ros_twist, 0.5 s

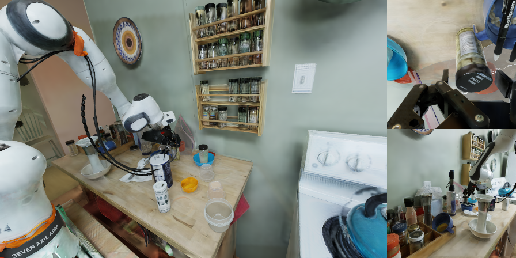R 599 4 99, 47 -1 -88, 4 100 1, 68. Camera 8 -547 482, 77 53 -35, 54 -84 -9

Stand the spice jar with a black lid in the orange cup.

twist: {linear: {x: 0.001, y: -0.001, z: 0.000}, angular: {x: 0.00, y: 0.01, z: 0.00}}
gripper: {position: 0.020}
